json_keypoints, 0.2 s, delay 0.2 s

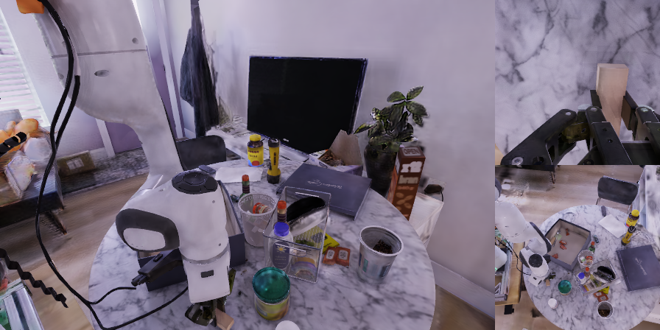R 331 -150 37, 0 0 -100, 99 13 0, 25. Camera 140 -434 571, 67 59 -45, 65 -76 -4
{"arm": {"points": [330.8, -150.6, 157.2, 308.2, -153.2, 37.2, 353.2, -147.4, 37.2]}}

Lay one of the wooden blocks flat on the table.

{"arm": {"points": [339.3, -154.0, 138.1, 329.5, -155.7, 18.1, 349.3, -153.1, 18.1]}}
